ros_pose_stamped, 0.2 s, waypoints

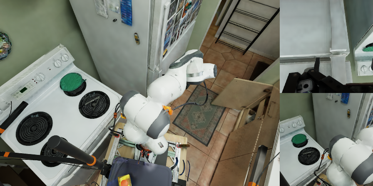R 449 -25 298, 31 72 -62, -91 42 3, 89. Camera -249 -5 1138, 50 12 -86, 24 -97 0
pose: {position: {x: 0.4488, y: -0.0253, z: 0.2979}, orientation: {x: -0.481, y: 0.761, z: 0.248, w: 0.360}}
gripper: {position: 0.0886}

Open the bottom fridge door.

pose: {position: {x: 0.4480, y: -0.0247, z: 0.2998}, orientation: {x: -0.480, y: 0.760, z: 0.231, w: 0.371}}
